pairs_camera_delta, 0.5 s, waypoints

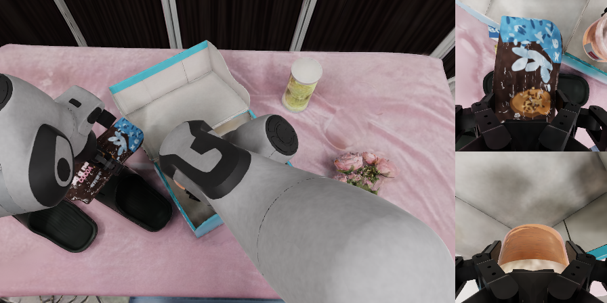R -77 50 793, -49 23 84, -22 90 -38, 81. L -266 14 726, 9 25 96, 84 51 -21, 72. Camera 850, 1 -38 -93

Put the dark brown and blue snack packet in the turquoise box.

R: position x=-11 y=+20 z=+66 rotation rx=+0.4 ry=-0.2 rz=+0.3 grip=-40 | L: position x=+63 y=+62 z=-37 rotation rx=+0.6 ry=-4.9 rz=-10.9 grip=+1
